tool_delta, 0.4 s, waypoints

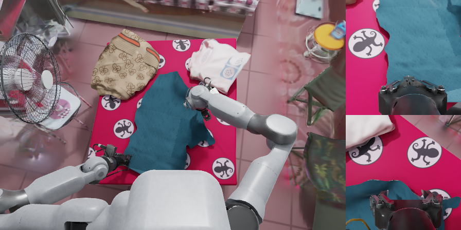R 158 1208 431, 15 98 9, 53 0 -85, 87. L -223 1219 195, 33 89 32, 89 -19 -41, 0. Camera 1277, 0 94 33, 100 0 0

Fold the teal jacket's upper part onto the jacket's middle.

R498497544499500502501 L491492523500500500500
